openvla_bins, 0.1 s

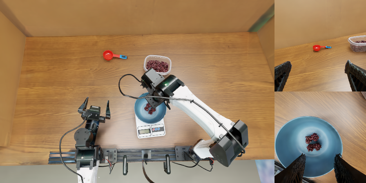R 82 39 773, -9 22 97, 78 -59 20, 47. L -186 47 747, 12 -91 40, 98 16 9, 91. Camera 903, -1 -34 -94

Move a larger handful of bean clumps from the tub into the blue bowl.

130 115 133 129 132 141 114 128 128 128 128 128 128 255
